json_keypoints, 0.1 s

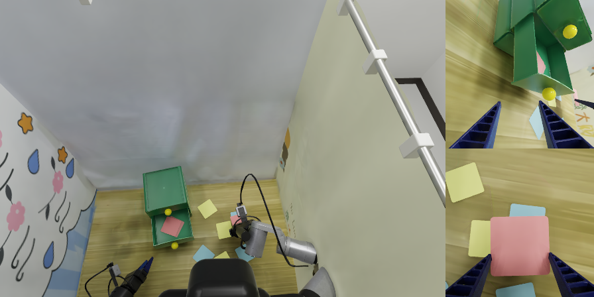R 368 -125 97, 45 15 -88, 27 -96 -3, 76. L 221 291 125, 83 -34 -44, 13 -64 76, 52. Camera 67 -22 1368, 49 -2 -87, -3 -100 0
{"right": {"points": [314.5, -143.2, 202.5, 355.3, -78.9, 98.1, 380.7, -171.1, 95.0]}, "left": {"points": [121.6, 331.8, 177.6, 226.1, 267.7, 152.1, 216.4, 313.6, 97.9]}}

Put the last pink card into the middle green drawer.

{"right": {"points": [315.5, -127.6, 214.0, 354.8, -61.7, 111.1, 383.9, -147.4, 107.3]}, "left": {"points": [121.5, 331.8, 177.4, 226.1, 267.5, 152.3, 216.5, 313.8, 97.7]}}
